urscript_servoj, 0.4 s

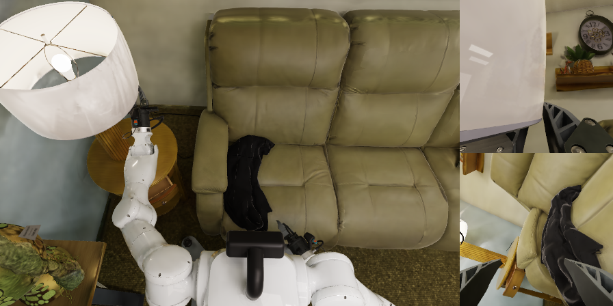R joints -111 -46 50 -79 97 -21 42, 289 -165 68, 85 51 -14, 13 -45 -88, 85. L joints 39 -52 -43 -39 -59 -45 2, 701 448 486, 84 13 53, 15 -99 1, 10. Camera -82 42 1336, 50 2 -86, 4 -100 -1
servoj([-1.9334, -0.8043, 0.8778, -1.3802, 1.7016, -0.3707, 0.7283]) # right
rq_move(0) # right
servoj([0.6806, -0.9137, -0.7537, -0.6743, -1.0374, -0.7932, 0.0295]) # left
rq_move(226) # left

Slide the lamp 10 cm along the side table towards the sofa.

servoj([0.6944, -0.8795, -0.7270, -0.8263, -0.9657, -0.7557, 0.1647]) # left
rq_move(255) # left
